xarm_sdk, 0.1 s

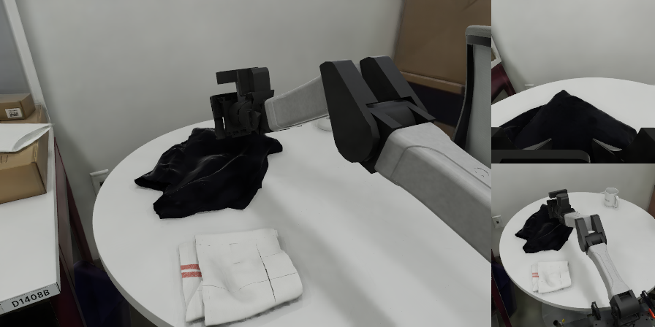R 718 188 83, 93 25 -28, 26 -96 2, 57. Camera -54 298 406, 86 -17 -47, -20 -98 0
arm.set_servo_cartesian([718.4, 188.2, 82.8, 176.6, -73.7, 18.6])
arm.set_gripper_position(660)

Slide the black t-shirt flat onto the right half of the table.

arm.set_servo_cartesian([720.8, 178.9, 46.9, 180.4, -73.4, 13.8])
arm.set_gripper_position(666)
